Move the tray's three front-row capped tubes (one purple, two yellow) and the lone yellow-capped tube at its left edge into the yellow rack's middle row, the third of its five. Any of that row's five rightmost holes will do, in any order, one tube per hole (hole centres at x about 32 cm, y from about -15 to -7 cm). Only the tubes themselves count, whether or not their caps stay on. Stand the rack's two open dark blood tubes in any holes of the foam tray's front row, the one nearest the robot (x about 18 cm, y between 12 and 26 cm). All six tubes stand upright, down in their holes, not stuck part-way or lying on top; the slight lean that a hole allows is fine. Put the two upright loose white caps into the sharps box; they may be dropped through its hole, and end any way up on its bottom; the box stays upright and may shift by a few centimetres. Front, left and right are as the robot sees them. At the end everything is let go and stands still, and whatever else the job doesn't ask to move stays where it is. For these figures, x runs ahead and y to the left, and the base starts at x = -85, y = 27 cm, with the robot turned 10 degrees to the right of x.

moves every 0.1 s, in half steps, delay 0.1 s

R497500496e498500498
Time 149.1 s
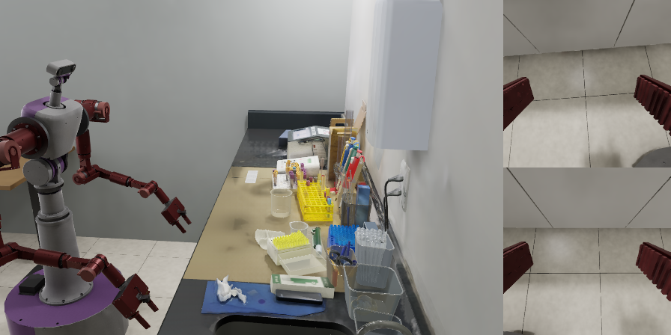C521 R400792604559581493488500401092e264725616 L409798803558581492483502401092e276723827 E500525

R483512478503506504500e492498489 L503500506
R472514462507512505500e489498481 L503498506
R463514443509518507500e484496472
R453516426511524506500e478492463
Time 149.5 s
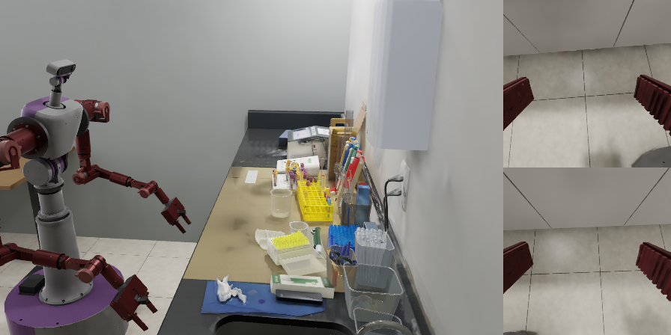C521 R398792600558581492483503402092e263725614 L409798803557581492483502401092e276723827 E500525

R445514411513528508500e473490455 L503500504
R435510400516532510500e470486448
R429502389517536508500e465482440
R424496382517538508500e460478435
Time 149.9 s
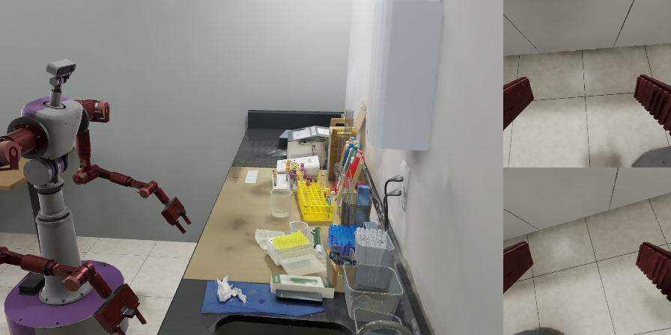C521 R388793582552585490462513408092e258722605 L409798803558581492483502401092e276723827 E500525

R419486374519542507500e462472431
R417474371519546507500e459466427
R416462369519548505500e459460423
R418446368521548505500e456452419
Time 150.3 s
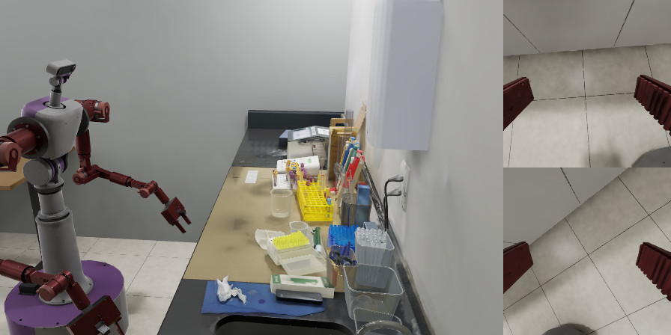C521 R371786554544589488431525432092e249715588 L409798804558581492483502401092e276723827 E500525

R419432370521548503500e458444417
R423418376520550501500e456436418
R427404385520550501500e460428417
R434390394518548501500e464420418
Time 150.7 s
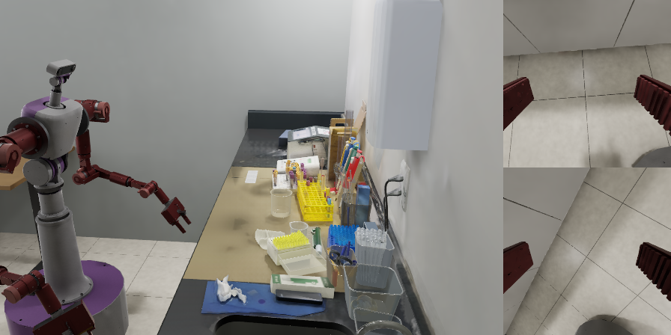C521 R358771532540591487414533461092e242704574 L409798804558581492483502401092e276723827 E500525

R444378407518548499500e468414420
R454366422518546499500e473406423
R463358437518542499500e477400427
R471352452518540497500e482394434
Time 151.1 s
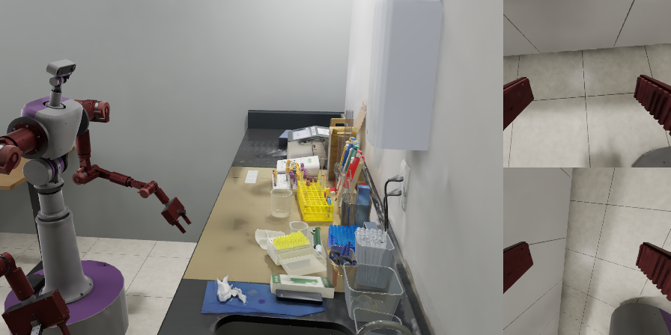C521 R348745515537592488407537499092e236687558 L409798803558581492483502401092e276723827 E500525

R479348469516538500500e489390439
R486348488516534502500e498388444
R495348505516532502500e505386451
R499352520515528504500e512384456
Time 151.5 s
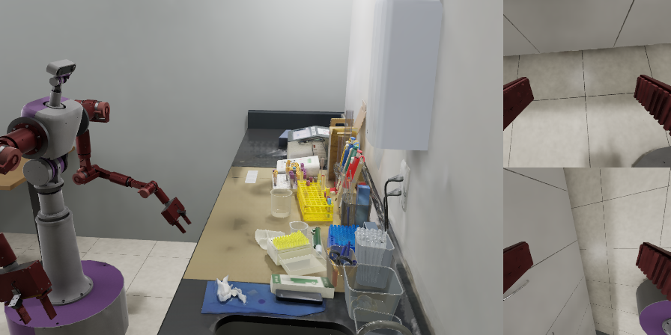C521 R345708512535593492413536533092e235661544 L409798803558581492483502401092e276723827 E500525

R505358536515526506500e519384463
R507366549513524506500e524386470
R509374561511520508500e529390478
R507388574512518510500e536394483
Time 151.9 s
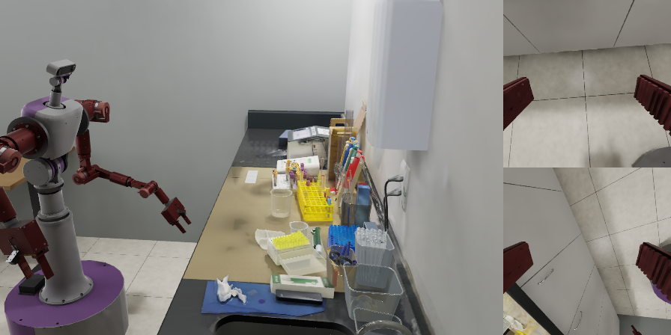C521 R346683520531595495418529550092e239641538 L409798803558581492483502401092e276723827 E500525

R507396578510516513500e541402488
R506408582508514515500e544402494
R502414583506512515500e544408500
R500424583504512514500e545418504
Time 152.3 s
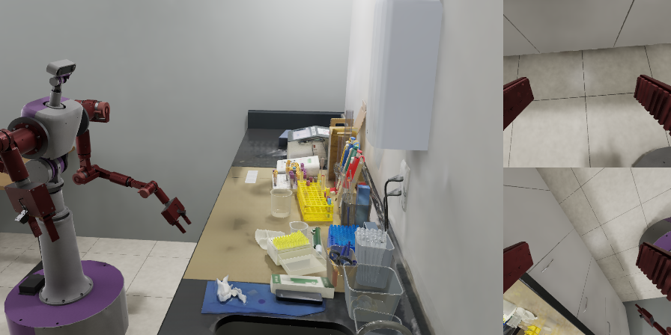C521 R347659540521598500423516562092e248619536 L409798803558581492483502401092e276723827 E500525

R498436581502510516500e545426506
R497444577502508516500e548434509
R496454571500508516500e544442510
R493462564500506514500e540450512
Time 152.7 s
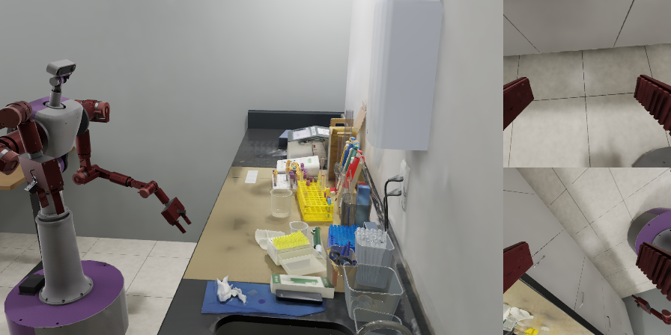C521 R346649555511599501427507567092e256607537 L409798803558581492483502401092e276723827 E500525

R492468556500504512500e534458511
R494474545499504510500e530464510
R495480535499504508500e525472508
R496486525499504506500e519480507
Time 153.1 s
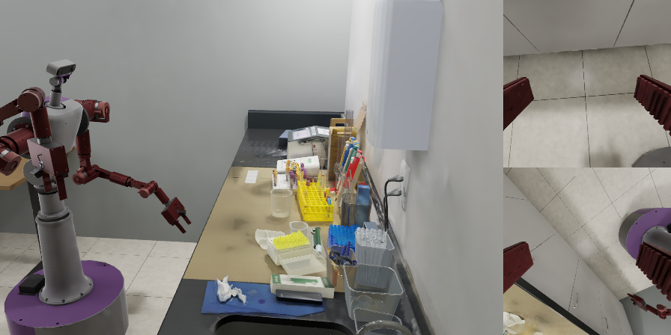C521 R345642566503600501428502570092e262599539 L409798803558581492483502401092e276723827 E500525

R498492514e513488504
R501496504e507494503
hold
hold
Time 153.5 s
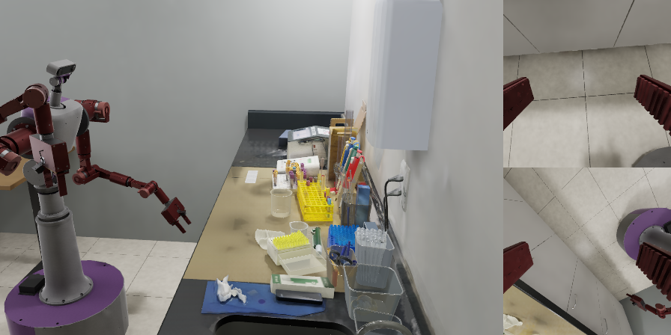C521 R344641569501600501429501570092e264597540 L409798803558581492483502401092e276723827 E497526

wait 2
E290540
E290540
E333516
E403501
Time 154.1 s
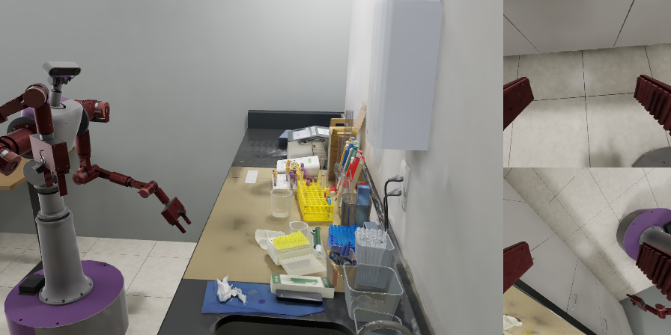C521 R344641569501600500429501570092e264596540 L409798803558581492483502401092e276723827 E475533

E472501
hold
hold
B505500505
